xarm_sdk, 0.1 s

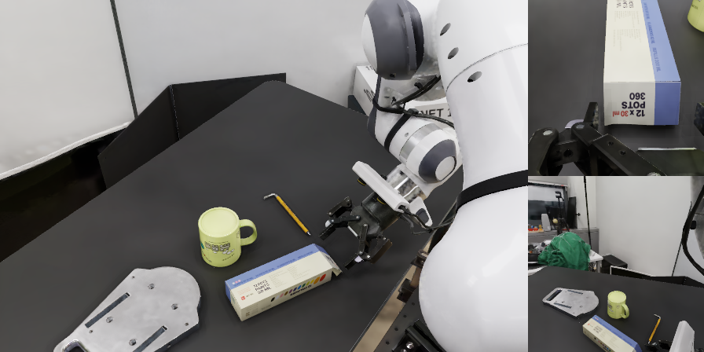R 348 -277 33, 35 77 -54, 91 -42 -1, 88. Camera 58 344 851, 45 -59 -67, -80 -60 0
arm.set_servo_cartesian([348.0, -276.8, 32.9, -178.5, -57.3, 63.8])
arm.set_gripper_position(844)

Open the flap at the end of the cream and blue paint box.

arm.set_servo_cartesian([348.3, -277.4, 28.6, -179.4, -57.5, 64.6])
arm.set_gripper_position(847)
